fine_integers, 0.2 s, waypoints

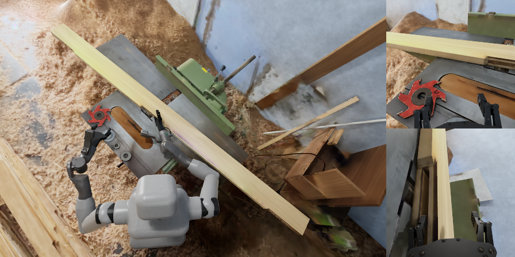R 598 17 66, 96 27 -13, 17 -15 97, 72. L 469 326 149, 93 -27 -26, -29 -96 -1, 72. Camera 4 6 1329, 36 -17 -92, -6 -99 16
59807,1650,6586,13170,14326,14572,7234,46926,32551,14905,23440,-3527,17947,7240

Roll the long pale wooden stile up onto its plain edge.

60383,1182,6399,13381,14142,14247,7240,46926,32551,14905,23440,-3527,17947,7240
